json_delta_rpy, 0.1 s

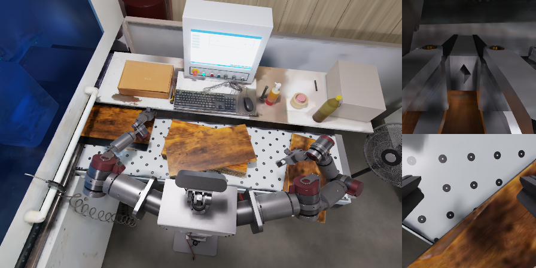R 325 -468 203, 33 1 -94, 61 -76 21, 82. L 690 426 23, 75 -3 -66, -5 -100 -1, 0. Camera -184 -4 1379, 46 3 -89, 10 -99 2

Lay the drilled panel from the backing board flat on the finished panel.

{"left": {"position": {"x": -1.5, "y": 0.4, "z": 0.3}, "rotation": {"roll": 0.0, "pitch": 0.8, "yaw": 0.1}}}
